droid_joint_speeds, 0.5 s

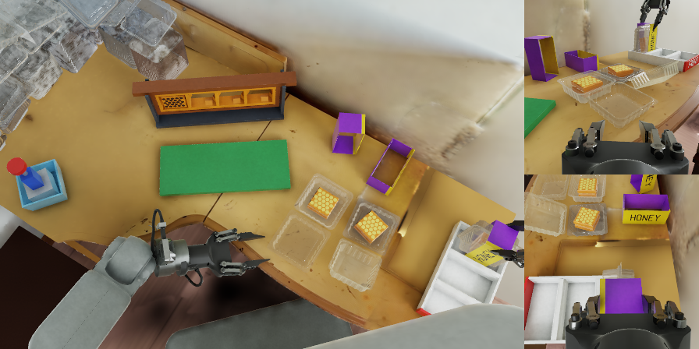R joints 19 -29 -87 99 38 0 -46, 233 -517 116, 37 35 -86, 71 -70 2, 57. L joints 35 -55 33 -74 -23 -15 47, 352 -53 31, -4 -94 -34, -100 4 0, 51. Camera 115 8 1083, 36 -9 -93, -25 -97 0

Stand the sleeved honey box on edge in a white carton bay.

[0.01, 0.03, -0.05, -0.03, 0.00, 0.03, 0.04, 0.39, 0.00, 0.00, 0.00, 0.00, 0.00, 0.00, 0.00, 0.43]
